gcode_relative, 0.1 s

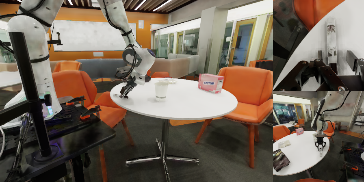R 453 5 17, -20 54 -82, 94 34 0, 50. Camera -75 -717 332, 64 71 -30, 74 -67 0

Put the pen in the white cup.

G91 G1 X-0.4 Y0.0 Z-0.4
